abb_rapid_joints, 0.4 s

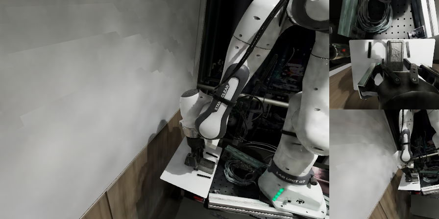R joints 7 5 -2 -161 0 155 3, 317 29 65, -20 0 -98, -1 100 1, 71. Camera 192 615 717, 38 -75 -54, -89 -45 0
MoveAbsJ [6.5,4.9,-2.3,-160.7,0.3,154.8,2.9], vmax, fine, tool0;
g_MoveTo 70.9;

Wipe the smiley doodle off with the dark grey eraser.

MoveAbsJ [6.5,-2.4,-2.5,-159.8,-0.4,146.6,3.3], vmax, fine, tool0;
g_MoveTo 81.0;
